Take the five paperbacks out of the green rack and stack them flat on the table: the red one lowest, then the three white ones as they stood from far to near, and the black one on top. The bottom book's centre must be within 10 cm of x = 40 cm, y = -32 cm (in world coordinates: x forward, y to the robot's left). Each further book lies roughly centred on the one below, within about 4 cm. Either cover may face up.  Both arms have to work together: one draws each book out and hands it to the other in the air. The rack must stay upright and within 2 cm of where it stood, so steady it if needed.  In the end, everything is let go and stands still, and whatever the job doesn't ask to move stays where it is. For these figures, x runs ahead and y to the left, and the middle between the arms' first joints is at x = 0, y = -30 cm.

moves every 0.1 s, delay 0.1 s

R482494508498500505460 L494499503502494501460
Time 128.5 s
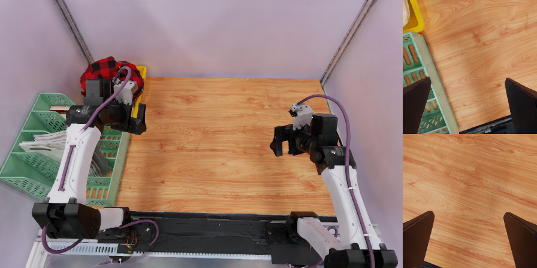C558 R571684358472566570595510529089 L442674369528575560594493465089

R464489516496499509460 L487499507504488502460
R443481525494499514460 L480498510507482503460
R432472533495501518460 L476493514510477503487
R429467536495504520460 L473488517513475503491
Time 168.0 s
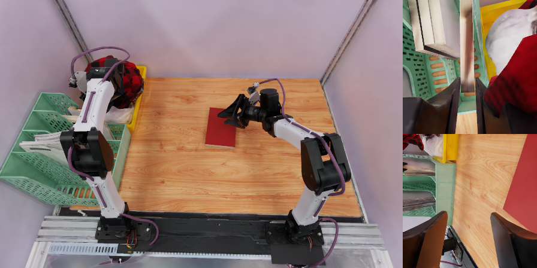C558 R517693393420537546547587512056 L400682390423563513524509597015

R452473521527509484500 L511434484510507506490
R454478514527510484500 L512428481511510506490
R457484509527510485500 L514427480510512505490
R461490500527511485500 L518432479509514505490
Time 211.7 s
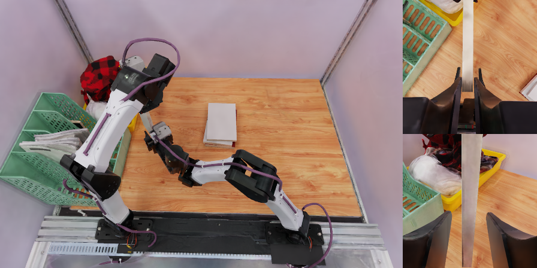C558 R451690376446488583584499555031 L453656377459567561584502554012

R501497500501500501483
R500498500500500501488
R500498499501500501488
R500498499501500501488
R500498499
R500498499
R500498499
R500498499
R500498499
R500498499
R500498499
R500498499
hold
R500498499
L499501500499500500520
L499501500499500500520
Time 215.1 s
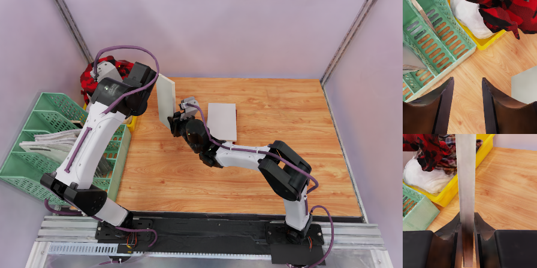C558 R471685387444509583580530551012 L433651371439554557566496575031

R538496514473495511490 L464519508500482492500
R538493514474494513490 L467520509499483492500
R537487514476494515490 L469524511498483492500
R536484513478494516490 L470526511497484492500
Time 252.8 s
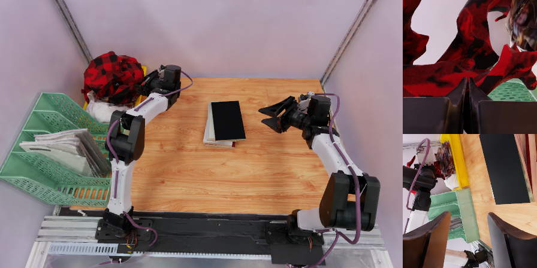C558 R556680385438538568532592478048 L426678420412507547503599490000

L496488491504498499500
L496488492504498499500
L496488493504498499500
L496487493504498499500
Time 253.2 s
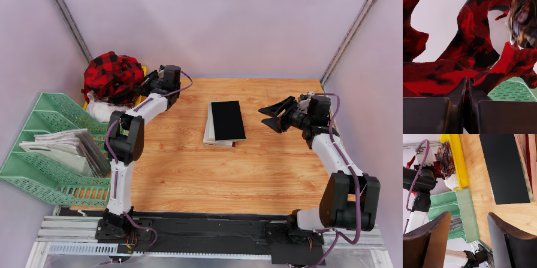C558 R556680385438538568532592478048 L426678420412507547503600491000

L497488493503498500500
L498492494
L499497496
hold
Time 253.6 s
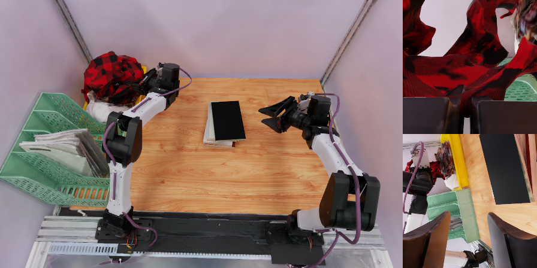C558 R556680385438538568532592478048 L425674418412507546504600494000

L500502500
L500503501
L500503501
L500503502
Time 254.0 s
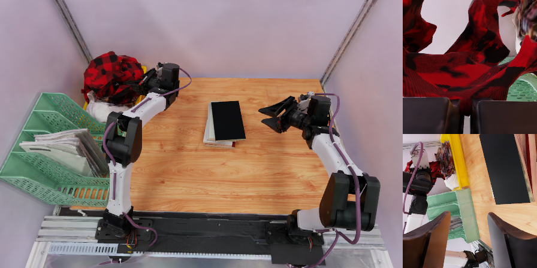C558 R556680385438538568532592478048 L425674418411506545504600495000

L501503502
L500503501
L501503501
L500503501
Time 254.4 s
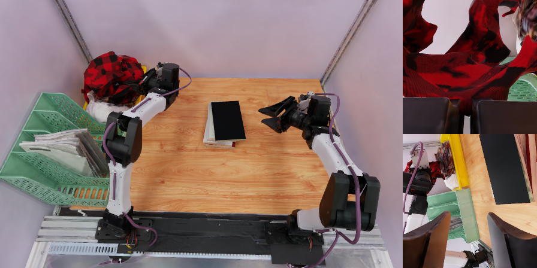C558 R556680385438538568532592478048 L425674418411506545504600495000

L500503501
L501504516499502499500
L502506531499504499500
L503505532499505499500
L501506540498507499500
L498503544499508498500
L498498539501507497500
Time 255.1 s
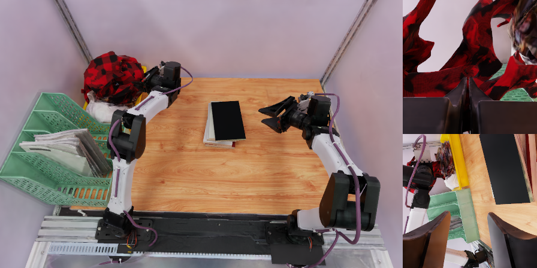C558 R556680385438538568532592478048 L426677425412507547503600492000

L492501540501509497500
L486505540499510497500
L488504535499509498500
L483506539499509497500
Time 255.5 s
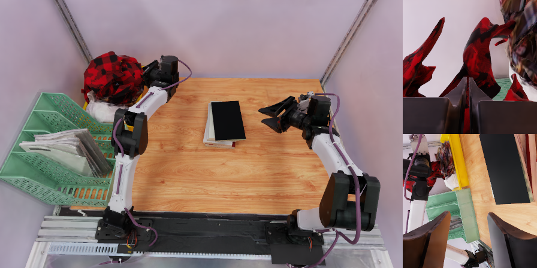C558 R556680385438538568532592478048 L424677435415508552505600493000

L480508540498510497500
L485504534499510497500
L479506528498508498500
L475507523497507499500
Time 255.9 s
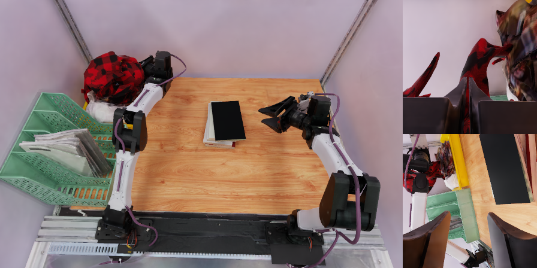C558 R556680385438538568532592478048 L418679444418510556507599492000

L472506518499505499500
L469506514499504499500
L477504503501502499500
L486503495501501499500
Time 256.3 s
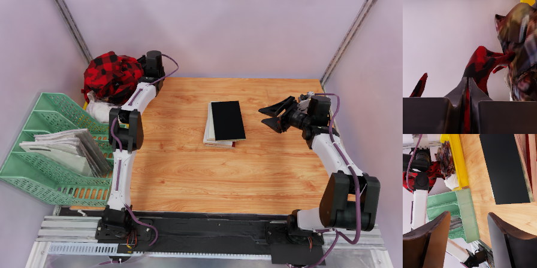C558 R556680385438538568532592478048 L410681447418512557507599490000

L495502489501500499500
L499488487504500498500
L500472486508499498500
L499465485511499498500
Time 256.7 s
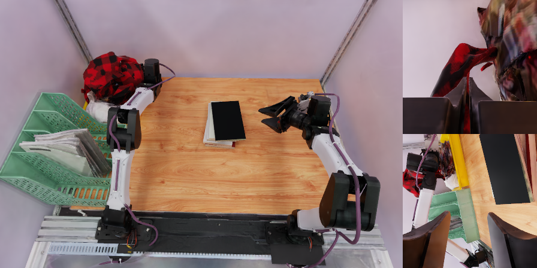C558 R556680385438538568532592478048 L406690444417516554506598481000

L499468488511498498500
L499474488510498498500
L500478490508498498500
L500481489507498498500
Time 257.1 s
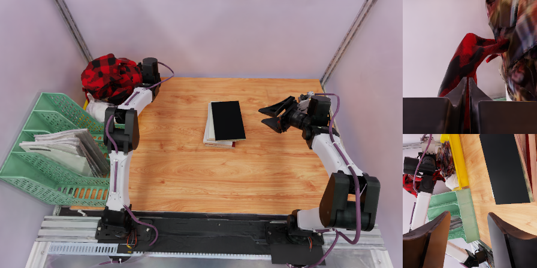C558 R556680385438538568532592478048 L406687441417514553506599484000

L500479488508498498500
L501478487508498497500
L501478487508498497500
L502478491509499497500
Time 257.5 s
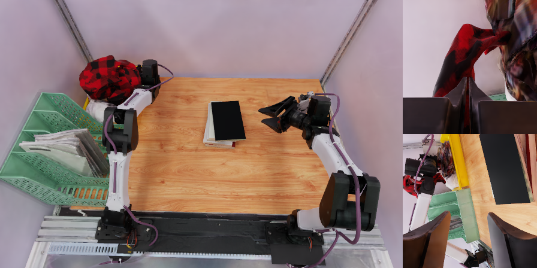C558 R556680385438538568532592478048 L405687438416514552507598484000

L502480493508500498500
L503482495507500498500
L503482497507500498500
L503480498507500498500
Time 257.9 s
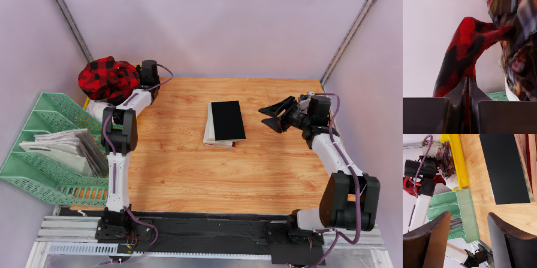C558 R556680385438538568532592478048 L405687437415514551507599485000

L503480498507500498500
L503481498506500498500
L503484499505500499500
L502490500503501499500
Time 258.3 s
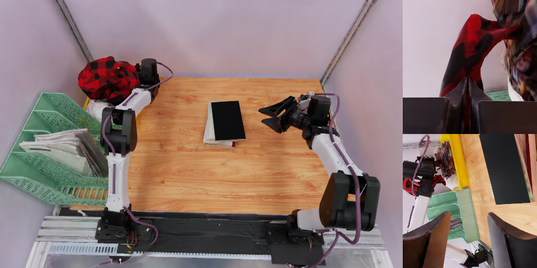C558 R556680385438538568532592478048 L405683436415513551508599489000

L501497501
L500501502
L500502502
L500501502
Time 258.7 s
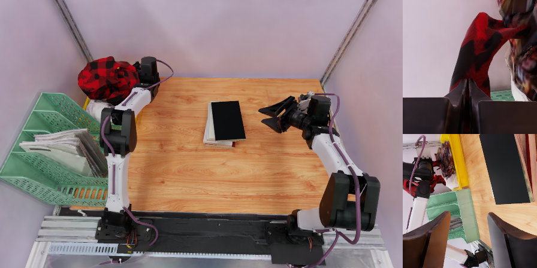C558 R556680385438538568532592478048 L406681436415512552509599491000

L500501502
L500501502
L500501502
L500501502
L500501502
L500501502
L500502501
L500502501
L500502501
L500503500
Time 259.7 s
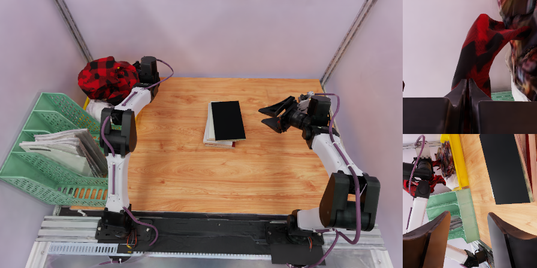C558 R556680385438538568532592478048 L406681436416512552509599491000

L503501508499501500500
L507500515499503500500
L516499521500504501500
L525507522497505501500
L538516516494505502500
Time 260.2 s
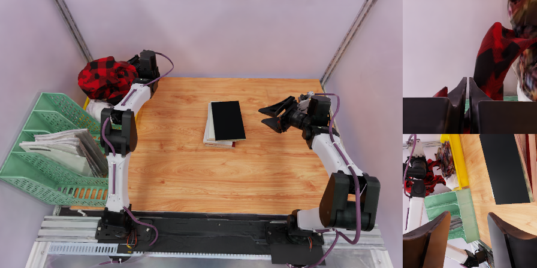C558 R556680385438538568532592478048 L407675440417510554510599498000

L547518509492504503500
L536517503492502503500
L535513497494500503500
L533512493495498503500
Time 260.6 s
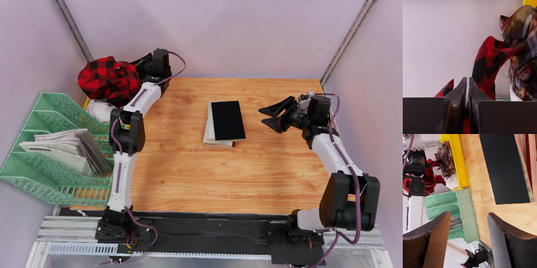C558 R556680385438538568532592478048 L421674443421510560509599495000

L527513493496497503500
L531514489496497503500
L533516487496498503500
L532515485496498503500
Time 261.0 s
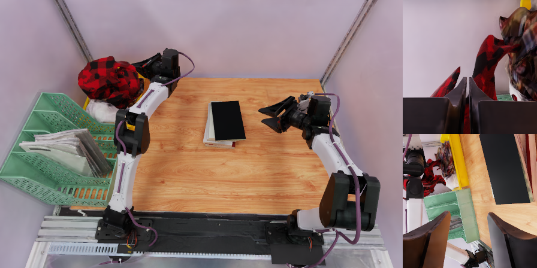C558 R556680385438538568532592478048 L430673441421509561508600495000

L523515488497498503500
L517515488497497503500
L512514488497497502500
L512513488497497502500
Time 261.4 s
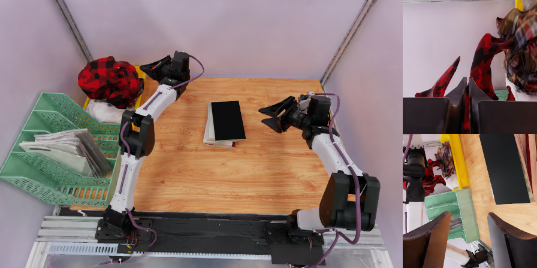C558 R556680385438538568532592478048 L438673439423509563507600494000

L513512488497497502500
L513511489497497502500
L510510489497497502500
L508509490497497502500
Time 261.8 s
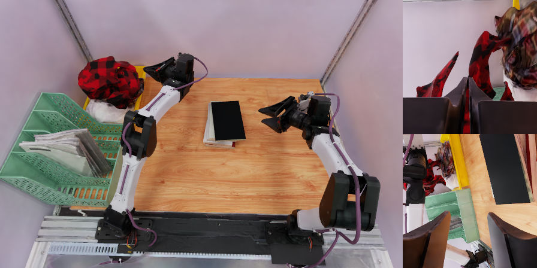C558 R556680385438538568532592478048 L442674437423509563506600494000

L507508491498497502500
L507507491498497502500
L506506492498497502500
L504506493498497502500
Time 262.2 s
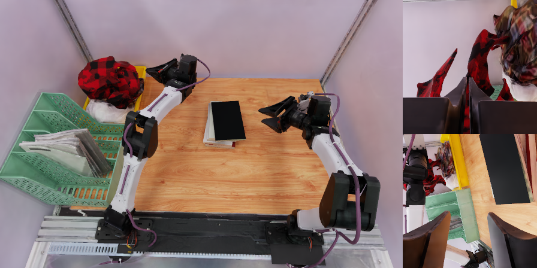C558 R556680385438538568532592478048 L445674436423509563506600493000

L501506494499497502500
L500505494499497502500
L500505495499497502500
L500505495499497502500
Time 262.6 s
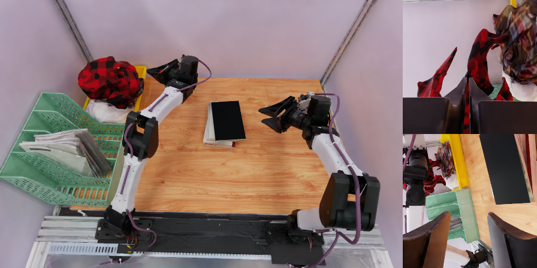C558 R556680385438538568532592478048 L445674436423509563506600493000

L500505495499498502500
L500506497
L500505498
hold
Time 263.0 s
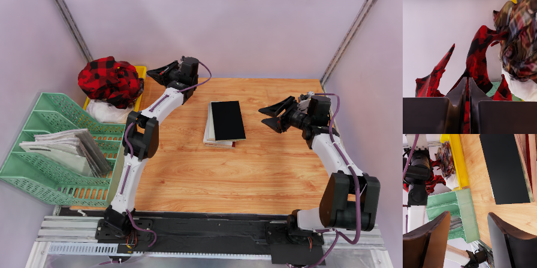C558 R556680385438538568532592478048 L445676434421508561505600493000

hold
hold
hold
hold
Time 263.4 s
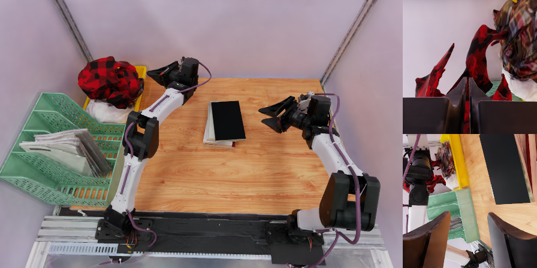C558 R556680385438538568532592478048 L445676434421508561504600493000

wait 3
L512495491500502499540
L524492483500504500540
L532489476500505500540
L533487475501505499540
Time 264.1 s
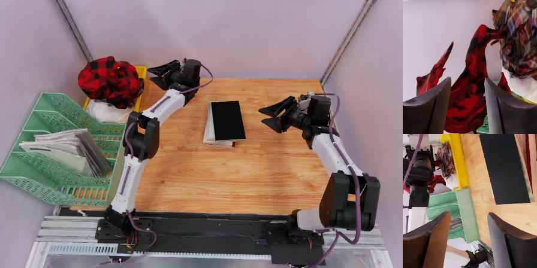C558 R556680385438538568532592478048 L449676432422508563503599490040

L525486478502504498539
L511491485502501498526
L505496487
L504498489500499500500
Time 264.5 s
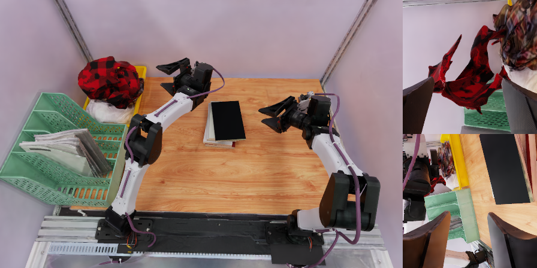C558 R556680385438538568532592478048 L458672427427508568504600492080

L506498489
L508496489500501500500
L508495490
L505493490
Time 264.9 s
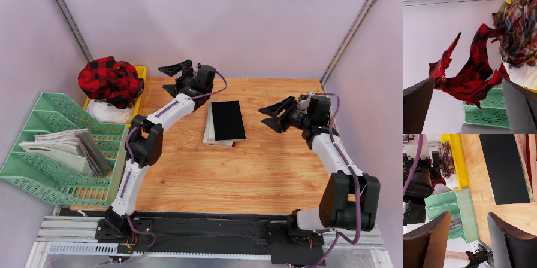C558 R556680385438538568532592478048 L461673424427509568503600490080

L504493491
L504494491501500499500
L503493493
L501492494
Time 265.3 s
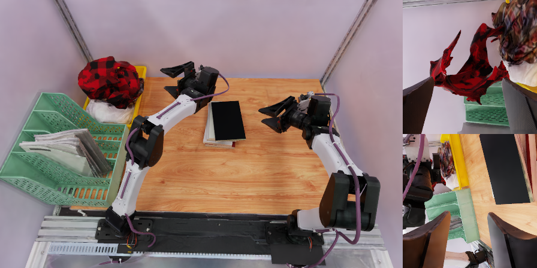C558 R556680385438538568532592478048 L463673423428509569502599490080

L499493495
L498495497
L498497497
L498498497
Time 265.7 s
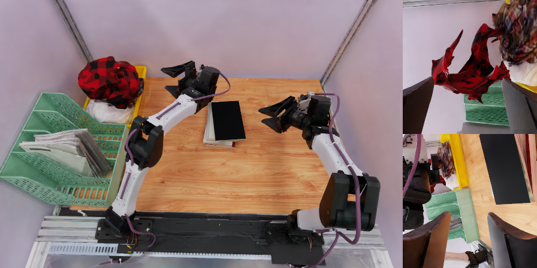C558 R556680385438538568532592478048 L463671422429509570503600491080

L498497497
L498497498
L499497499
L499498499
